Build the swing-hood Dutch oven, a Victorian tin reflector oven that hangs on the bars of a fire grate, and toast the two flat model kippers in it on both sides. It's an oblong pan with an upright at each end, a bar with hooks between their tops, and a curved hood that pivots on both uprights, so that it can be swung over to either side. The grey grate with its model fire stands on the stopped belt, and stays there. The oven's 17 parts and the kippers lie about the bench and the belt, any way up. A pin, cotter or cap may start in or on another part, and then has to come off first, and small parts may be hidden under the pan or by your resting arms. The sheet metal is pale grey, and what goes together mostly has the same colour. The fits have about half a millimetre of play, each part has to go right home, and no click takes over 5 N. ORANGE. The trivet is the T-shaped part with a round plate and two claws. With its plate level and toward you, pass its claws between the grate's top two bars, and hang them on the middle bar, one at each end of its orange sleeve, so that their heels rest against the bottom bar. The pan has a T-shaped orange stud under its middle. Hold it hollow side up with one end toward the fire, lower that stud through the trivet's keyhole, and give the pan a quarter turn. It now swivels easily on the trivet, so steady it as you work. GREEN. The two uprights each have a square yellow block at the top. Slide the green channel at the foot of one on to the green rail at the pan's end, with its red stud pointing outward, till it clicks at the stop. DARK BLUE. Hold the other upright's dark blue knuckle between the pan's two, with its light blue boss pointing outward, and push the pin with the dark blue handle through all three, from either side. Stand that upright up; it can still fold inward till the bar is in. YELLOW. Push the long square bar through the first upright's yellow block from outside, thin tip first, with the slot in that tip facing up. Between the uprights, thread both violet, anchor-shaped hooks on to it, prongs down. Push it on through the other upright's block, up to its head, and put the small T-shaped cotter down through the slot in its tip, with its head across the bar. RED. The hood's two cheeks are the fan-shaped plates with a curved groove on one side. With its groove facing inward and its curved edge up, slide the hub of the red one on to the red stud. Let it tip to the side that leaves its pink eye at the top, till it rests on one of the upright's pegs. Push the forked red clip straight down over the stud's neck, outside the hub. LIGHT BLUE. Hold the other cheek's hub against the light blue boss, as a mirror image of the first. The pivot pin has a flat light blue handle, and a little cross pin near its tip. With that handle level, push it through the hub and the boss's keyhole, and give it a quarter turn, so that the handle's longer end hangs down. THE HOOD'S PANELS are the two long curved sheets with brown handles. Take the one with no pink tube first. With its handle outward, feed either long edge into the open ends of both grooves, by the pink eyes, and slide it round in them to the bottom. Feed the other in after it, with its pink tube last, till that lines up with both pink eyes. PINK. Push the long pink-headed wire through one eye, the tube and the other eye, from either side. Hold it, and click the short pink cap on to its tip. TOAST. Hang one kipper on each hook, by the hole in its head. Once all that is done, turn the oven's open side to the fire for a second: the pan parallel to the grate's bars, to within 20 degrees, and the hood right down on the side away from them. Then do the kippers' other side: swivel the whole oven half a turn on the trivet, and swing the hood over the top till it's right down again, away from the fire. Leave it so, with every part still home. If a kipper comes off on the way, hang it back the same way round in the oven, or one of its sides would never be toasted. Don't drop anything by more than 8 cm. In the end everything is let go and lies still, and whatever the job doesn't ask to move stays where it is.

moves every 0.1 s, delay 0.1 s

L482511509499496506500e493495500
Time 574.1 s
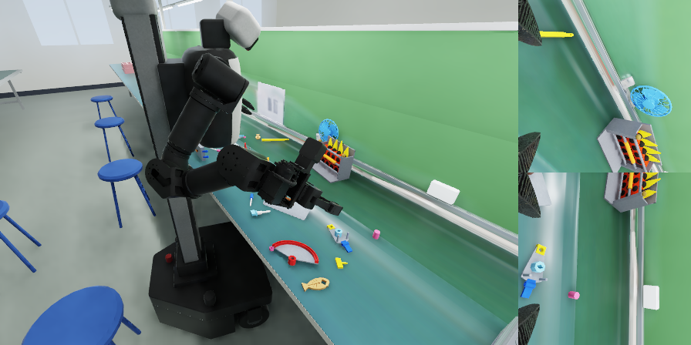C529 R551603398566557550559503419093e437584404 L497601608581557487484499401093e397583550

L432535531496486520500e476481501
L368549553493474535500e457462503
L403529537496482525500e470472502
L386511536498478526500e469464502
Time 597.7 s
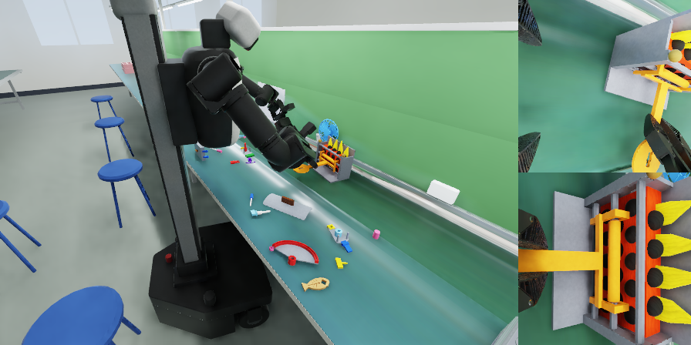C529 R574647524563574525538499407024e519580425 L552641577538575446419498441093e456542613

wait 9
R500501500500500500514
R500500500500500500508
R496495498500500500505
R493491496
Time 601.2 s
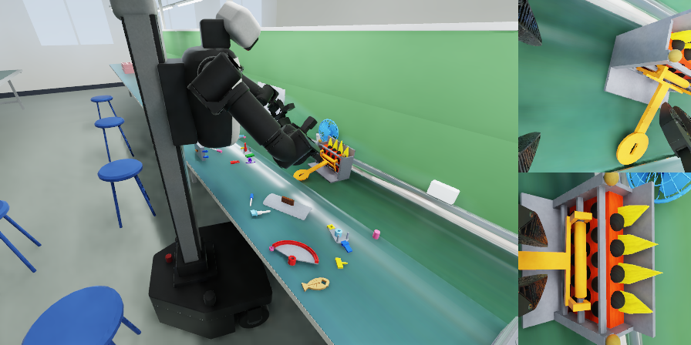C529 R580638526571565527536500407031e523576425 L552641577538575446419498441093e456542613

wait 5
R502504500501500500504
R503508501
R502511500
R500511501
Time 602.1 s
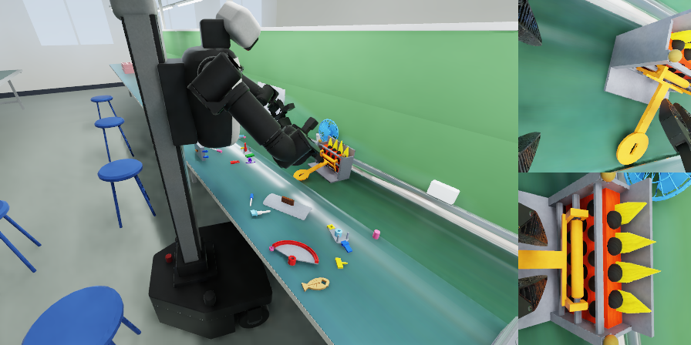C529 R582639527572564527535500406034e523576426 L552641577538575446419498441093e456542613

R501510501
R500509501
R500509501
R500508501
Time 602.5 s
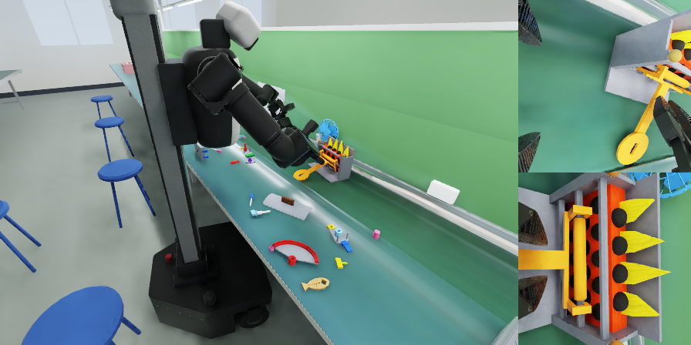C529 R583642527571564527535500406034e522577427 L552641577538575446419498441093e456542613

R500507500
R499507500
R499507500
R499506501
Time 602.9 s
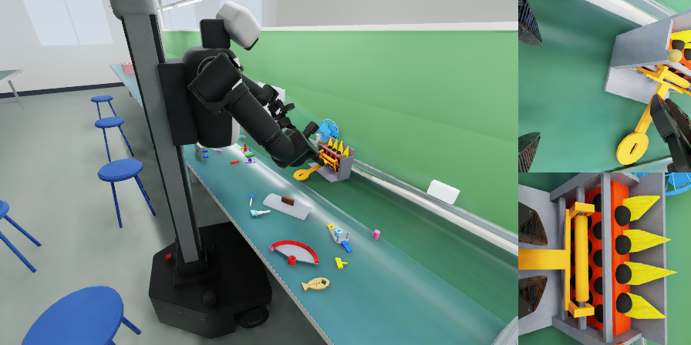C529 R584644527571564527535500406034e522577428 L552641577538575446419498441093e456542613

R500505501
R501504502
R501504501
R501504501
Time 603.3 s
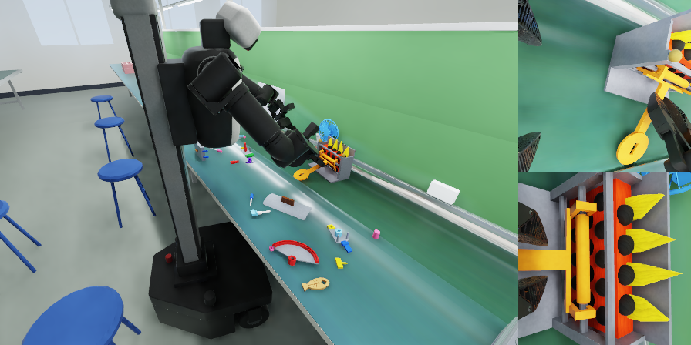C529 R584645528571565527535500406034e522578429 L552641577538575446419498441093e456542613

R502504501
R502504501
R501502501
R501502501
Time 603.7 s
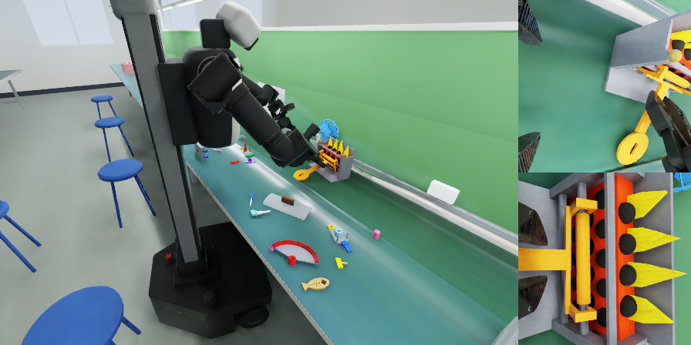C529 R585647528571565527535500406034e522578429 L552641577538575446419498441093e456542613

R502502502
R502502501
R501501501500500500477
R500500501500500500477
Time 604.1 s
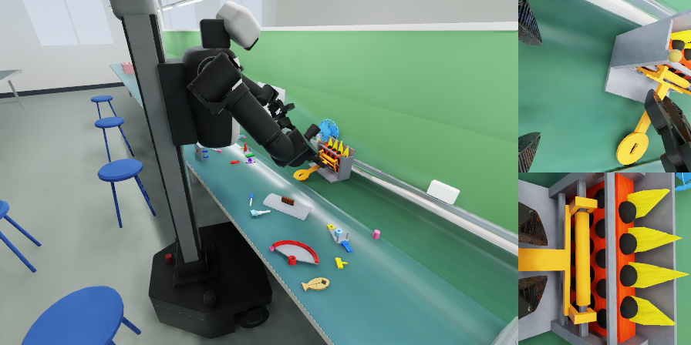C529 R586648528571565527535500406032e522578430 L552641577538575446419498441093e456542613

R500500501500500500483
R500500500500500500489
R500500500500500500488
R500500500500500500488
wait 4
R499498499499500503490
R498496499498500506490
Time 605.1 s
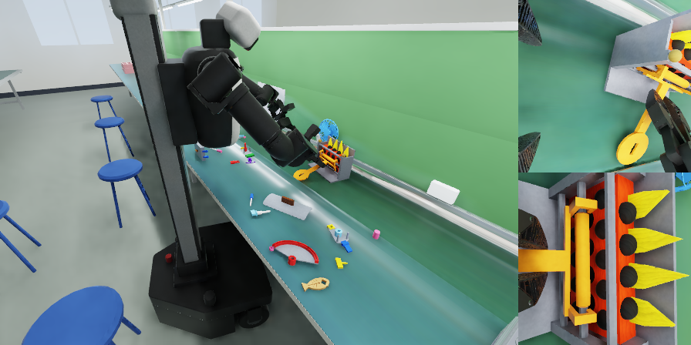C529 R586647528571566527535500406024e522578430 L552641577538575446419498441093e456542613

R499495499497500507490
R501494500497500506490
R501494500497500506490
R502494501498500507490
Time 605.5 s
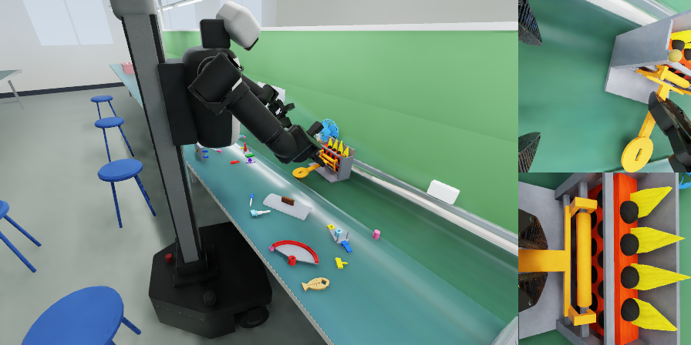C529 R584647528564573524536499407024e525575431 L552641577538575446419498441093e456542613

R502494501498500507490
R502493501497500506490
R501493501497500507490
R501494501498500507490
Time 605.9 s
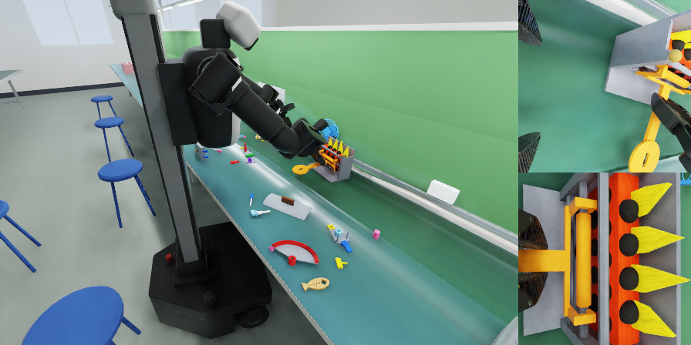C529 R584646528555581521537499407024e527572434 L552641577538575446419498441093e456542613

R502493500498500506490
R501494500497500507490
R502495502498500506490e510486509
R504495502498500505490e510486509
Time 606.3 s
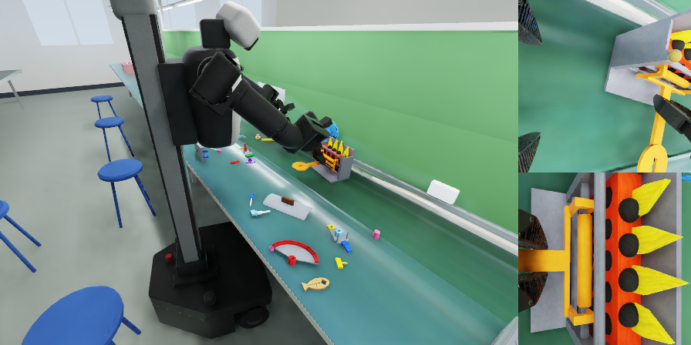C529 R583644527546587518537499407024e530568437 L552641577538575446419498441093e456542613

R503497501
R502498501
hold
hold
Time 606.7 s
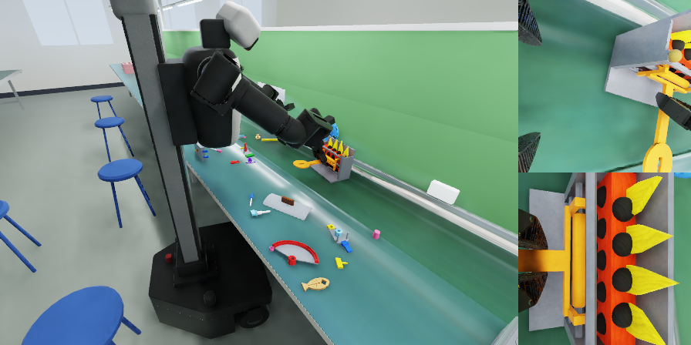C529 R584643528543589516537499407024e532565439 L552641577538575446419498441093e456542613

R500500501501499500490
R501500502
R501502501
R500503501
R500504501
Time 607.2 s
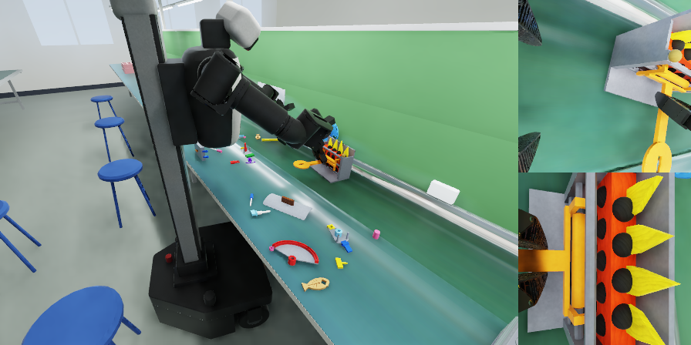C529 R584644528543589517538499407024e532565439 L552641577538575446419498441093e456542613

R500503501
R500503501
R500504501
R500504501
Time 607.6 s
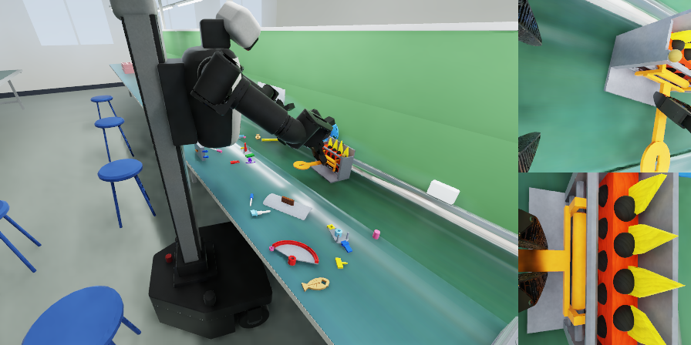C529 R584645528543589517538499408024e532565439 L552641577538575446419498441093e456542613

R500503500e503497498
R500503501e503496498
R500503500
R500504500
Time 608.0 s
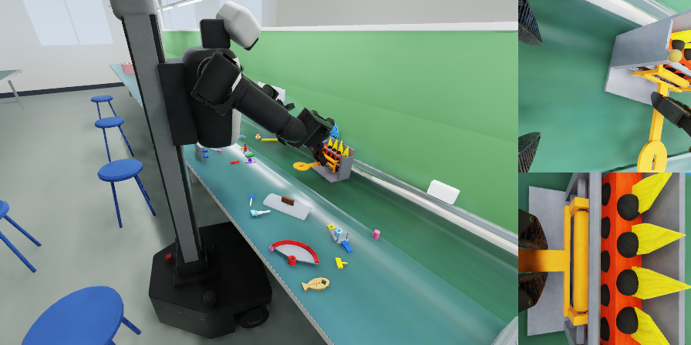C529 R584647528543589517538499407024e532565439 L552641577538575446419498441093e456542613

R500502501
R500502501501500499490
R500503501
R500502501502500498490
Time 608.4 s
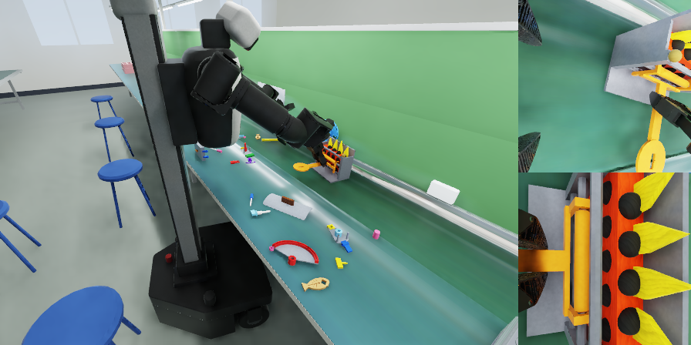C529 R584648528544588517538499407024e532565439 L552641577538575446419498441093e456542613

hold
hold
hold
hold
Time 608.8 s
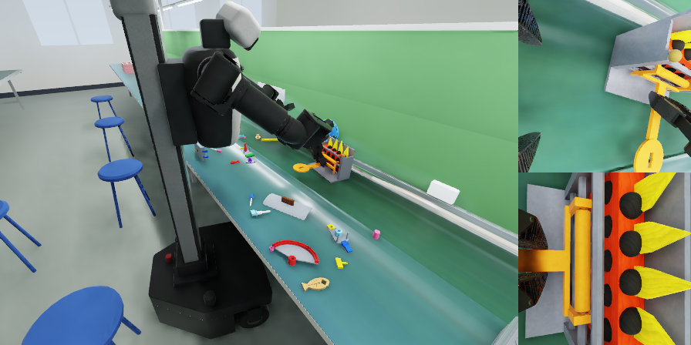C529 R584648528545587518538500407024e532566438 L552641577538575446419498441093e456542613

hold
R500500501500500499514
R500500501500500499508
R499501500500499500505
R499501500
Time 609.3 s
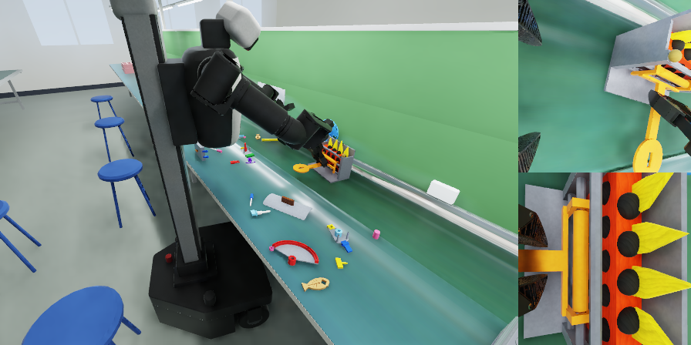C529 R585648528546587519538500407031e532566438 L552641577538575446419498441093e456542613

hold
hold
R498495498
R496489498
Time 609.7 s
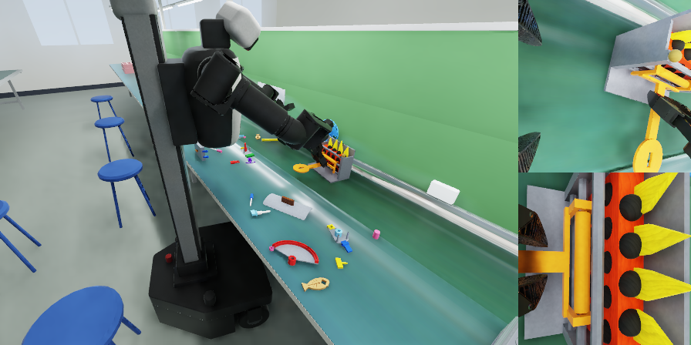C529 R584648528545587519538500408031e532566438 L552641577538575446419498441093e456542613

R495486498
R496485499
R498490499
R499489500
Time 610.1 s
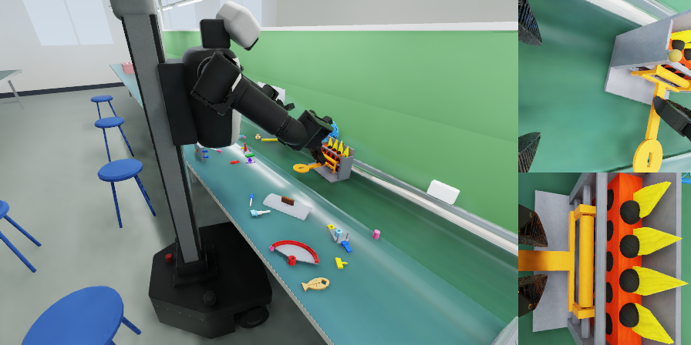C529 R582643527545587519538500408031e532565435 L552641577538575446419498441093e456542613

R498487499
R499484500
R498484500
R499489500
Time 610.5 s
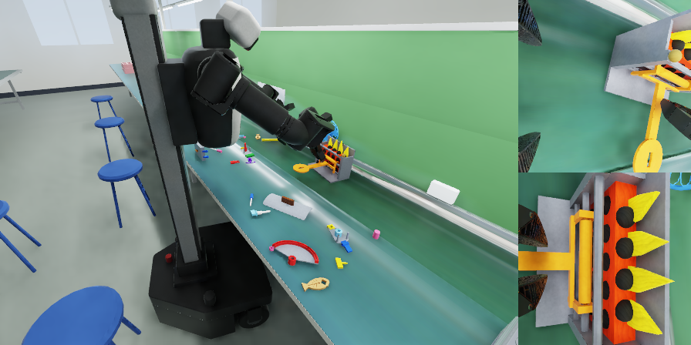C529 R581639527545587519538500408031e533564434 L552641577538575446419498441093e456542613

R501495501
hold
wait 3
L501500498500501499500e501500500
L503499492502504497500e504500499
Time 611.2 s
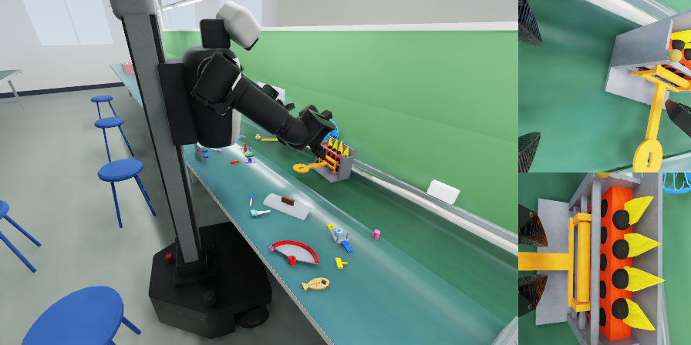C529 R581637527545587519539500408031e534564433 L552641577538575446419498441093e457542613

L506499485504509494500e508499499
L507496475504514491500e512497498
L505496467505518489500e514496498
L500495461506522487500e516494497
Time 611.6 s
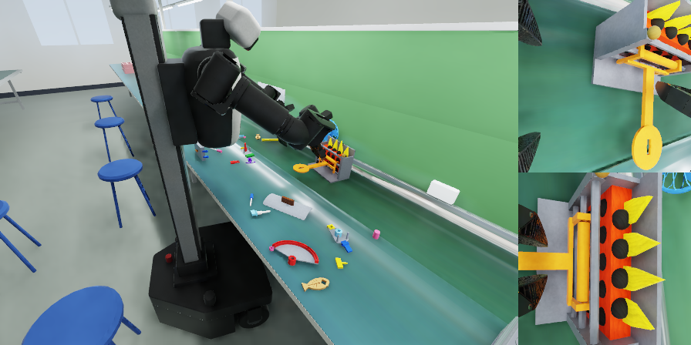C529 R581637527545587519538500408031e534564433 L554640570537574444412510454093e460541613

L494493453506526486500e518491497
L483493451506530487500e520488497
L471493450504533487500e521485496
L458495455503534489500e520482496
